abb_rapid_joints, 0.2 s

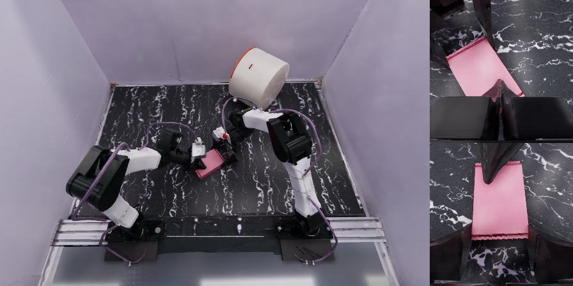R joints 28 135 93 -58 -67 -99, 296 6 21, -49 78 -39, 85 53 -1, 83. L joints -24 94 38 3 54 44, 241 63 45, 0 -88 -47, -100 -1 2, 0. Camera -127 16 856, 51 0 -86, -1 -100 0
T_ROB_R: MoveAbsJ [27.7,134.7,92.9,-58.2,-67.1,-99.1], vmax, fine, tool0;
T_ROB_R: g_MoveTo 82.7;
T_ROB_L: MoveAbsJ [-24.5,94.0,37.8,3.4,53.7,44.4], vmax, fine, tool0;
T_ROB_L: g_MoveTo 0.0;

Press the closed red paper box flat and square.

T_ROB_R: MoveAbsJ [27.7,134.3,92.3,-57.3,-67.6,-99.0], vmax, fine, tool0;
T_ROB_R: g_MoveTo 78.1;
T_ROB_L: MoveAbsJ [-24.9,90.2,40.9,-3.2,52.9,44.3], vmax, fine, tool0;
